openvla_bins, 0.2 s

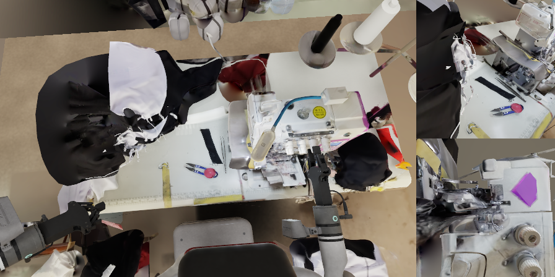R 281 38 677, -8 -96 25, 0 -25 -97, 28. L -266 170 637, 67 -27 69, 70 55 -46, 0. Camera 874, 0 -25 -97

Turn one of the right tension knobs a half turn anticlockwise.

128 128 128 129 142 124 37 111 129 127 130 125 124 0
